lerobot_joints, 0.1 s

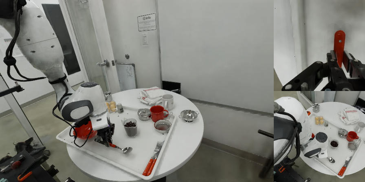R joints 0 33 -3 -142 18 176 65, 443 -52 50, 1 0 -100, 100 8 1, 15. Camera 136 -516 578, 72 54 -43, 54 -83 -14
{"j1.pos": -0.3, "j2.pos": 33.2, "j3.pos": -2.9, "j4.pos": -141.7, "j5.pos": 18.3, "j6.pos": 176.0, "j7.pos": 64.8, "grip.pos": 17}

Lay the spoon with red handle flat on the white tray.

{"j1.pos": 0.5, "j2.pos": 31.2, "j3.pos": -3.7, "j4.pos": -142.9, "j5.pos": 18.4, "j6.pos": 174.5, "j7.pos": 65.1, "grip.pos": 0}
